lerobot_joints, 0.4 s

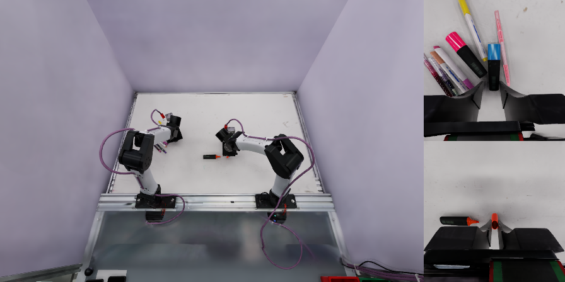R joints 44 103 61 -31 14 42, 260 -72 26, 35 3 -93, 1 -100 -3, 15. L joints -15 103 55 -14 -21 -32, 371 250 18, 51 23 -83, 38 -92 -3, 39. Camera -170 9 975, 48 1 -88, 0 -100 -1
{"right_j1.pos": 44.1, "right_j2.pos": 103.2, "right_j3.pos": 61.1, "right_j4.pos": -30.7, "right_j5.pos": 13.6, "right_j6.pos": 42.1, "right_grip.pos": 17, "left_j1.pos": -14.6, "left_j2.pos": 103.1, "left_j3.pos": 54.8, "left_j4.pos": -13.7, "left_j5.pos": -20.9, "left_j6.pos": -31.8, "left_grip.pos": 44}

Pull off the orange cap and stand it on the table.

{"right_j1.pos": 44.1, "right_j2.pos": 104.4, "right_j3.pos": 62.1, "right_j4.pos": -33.4, "right_j5.pos": 13.7, "right_j6.pos": 42.6, "right_grip.pos": 0, "left_j1.pos": -14.6, "left_j2.pos": 103.1, "left_j3.pos": 54.8, "left_j4.pos": -13.7, "left_j5.pos": -20.9, "left_j6.pos": -31.8, "left_grip.pos": 17}
